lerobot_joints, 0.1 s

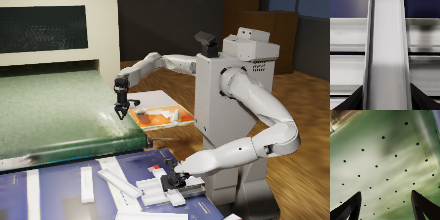R joints -86 -63 92 110 4 14 86, 524 -250 193, 0 0 -100, 47 88 0, 62. L joints 23 81 -51 -107 32 3 54, 426 316 36, 2 -67 -74, -100 -3 0, 55. Torso joints -450. Base. Camera 883 1662 936, -29 -89 -34, -95 31 0
{"right_j1.pos": -86.5, "right_j2.pos": -62.6, "right_j3.pos": 91.6, "right_j4.pos": 110.2, "right_j5.pos": 4.4, "right_j6.pos": 13.8, "right_j7.pos": 85.8, "right_grip.pos": 69, "left_j1.pos": 23.4, "left_j2.pos": 81.1, "left_j3.pos": -51.3, "left_j4.pos": -106.9, "left_j5.pos": 31.5, "left_j6.pos": 3.1, "left_j7.pos": 54.1, "left_grip.pos": 61, "t1.pos": -450.0, "forward.pos": 0.0, "left.pos": 0.0, "turn_left.pos": 0.0}

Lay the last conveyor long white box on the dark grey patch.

{"right_j1.pos": -86.5, "right_j2.pos": -62.6, "right_j3.pos": 91.6, "right_j4.pos": 110.2, "right_j5.pos": 4.4, "right_j6.pos": 13.8, "right_j7.pos": 85.8, "right_grip.pos": 68, "left_j1.pos": 23.4, "left_j2.pos": 81.1, "left_j3.pos": -51.4, "left_j4.pos": -106.9, "left_j5.pos": 31.5, "left_j6.pos": 3.0, "left_j7.pos": 53.9, "left_grip.pos": 75, "t1.pos": -450.0, "forward.pos": 0.0, "left.pos": 0.0, "turn_left.pos": 0.0}
